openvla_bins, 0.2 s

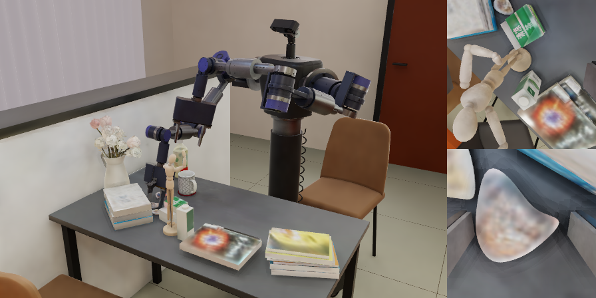R -310 241 1886, -18 98 10, -81 -20 55, 65. L -142 -31 1675, -23 93 29, 94 14 31, 90. Camera 891, 0 -94 -34

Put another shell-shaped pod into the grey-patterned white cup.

128 128 128 128 128 128 158 128 128 128 128 128 128 255
